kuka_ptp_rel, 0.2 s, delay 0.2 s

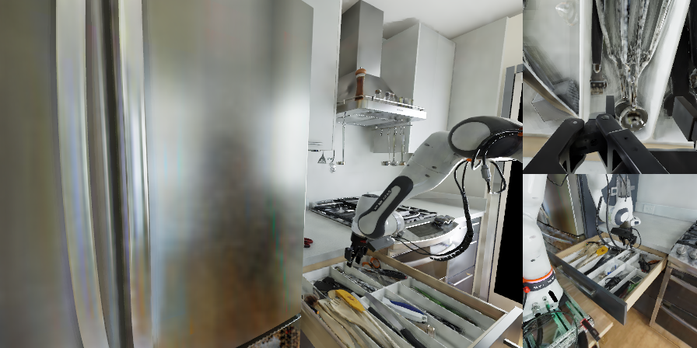R joints -7 24 7 -127 -6 163 -4, 600 6 -45, 19 1 -98, -13 99 -1, 56. Camera -52 720 450, 93 -35 -9, -35 -94 2

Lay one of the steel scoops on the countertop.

PTP_REL {A1 0.02, A2 0.03, A3 0.00, A4 0.05, A5 -0.01, A6 -0.03, A7 0.03}
GRIP(56.9)
